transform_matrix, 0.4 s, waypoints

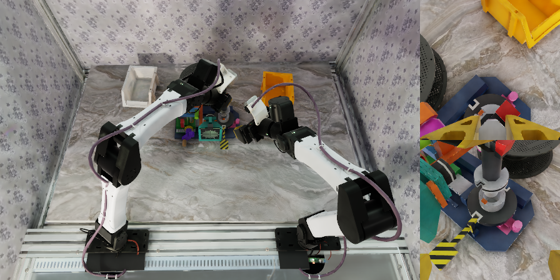R 352 -124 159, 60 52 -60, 66 -75 1, 79. L 438 -48 186, 48 -50 -72, -72 -70 0, 14. Camera -161 -6 947, 49 1 -87, -1 -100 -1
right matrix: 0.447 0.663 0.601 0.352 0.406 -0.749 0.524 -0.124 0.797 0.010 -0.604 0.159; gripper: 0.079
left matrix: 0.501 -0.717 0.485 0.438 -0.512 -0.697 -0.501 -0.048 0.697 0.003 -0.717 0.186; gripper: 0.014

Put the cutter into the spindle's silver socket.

right matrix: 0.446 0.663 0.601 0.352 0.406 -0.749 0.524 -0.124 0.798 0.010 -0.603 0.160; gripper: 0.080
left matrix: 0.499 -0.711 0.495 0.440 -0.505 -0.703 -0.500 -0.047 0.704 0.000 -0.710 0.177; gripper: 0.000
